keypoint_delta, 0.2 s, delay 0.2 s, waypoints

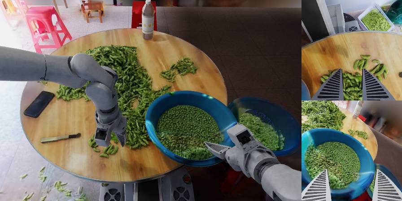R 268 594 335, -5 65 75, 85 -37 37, 119. L -124 718 367, 0 100 1, -99 0 16, 51. Camera 825, 2 77 63, 100 -3 0

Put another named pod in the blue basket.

L477526492497500504504500493
